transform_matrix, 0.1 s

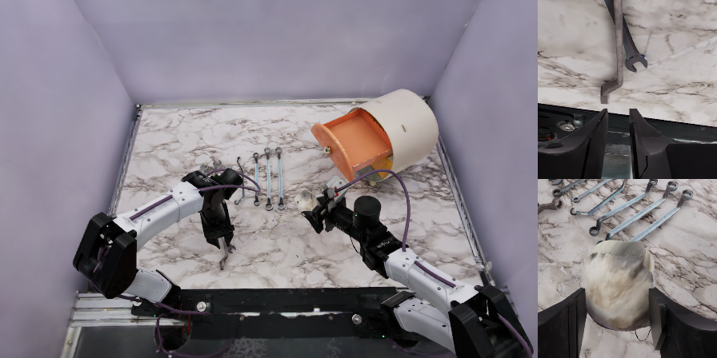R 267 -77 139, 61 75 -25, 77 -63 1, 54. L 168 168 73, -1 -1 -100, 35 -94 0, 22. Camera -150 -16 954, 52 7 -85, 9 -100 -3
right matrix: 0.150 0.774 0.615 0.267 0.196 -0.633 0.749 -0.077 0.969 0.008 -0.247 0.139; gripper: 0.054
left matrix: 0.937 0.350 -0.006 0.168 0.350 -0.937 -0.006 0.168 -0.008 0.003 -1.000 0.073; gripper: 0.022

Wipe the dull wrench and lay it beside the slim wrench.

right matrix: 0.151 0.774 0.615 0.267 0.197 -0.633 0.749 -0.077 0.969 0.008 -0.248 0.139; gripper: 0.049
left matrix: 0.938 0.348 0.002 0.171 0.348 -0.937 -0.015 0.166 -0.003 0.015 -1.000 0.066
